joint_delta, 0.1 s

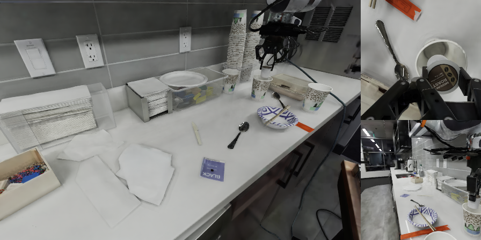R joints -18 19 -24 -100 9 117 40, 496 -404 164, -1 1 -100, 100 9 -1, 44. Camera 395 498 405, 45 -70 -55, -84 -54 0

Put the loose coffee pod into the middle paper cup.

R500513505477506544498490
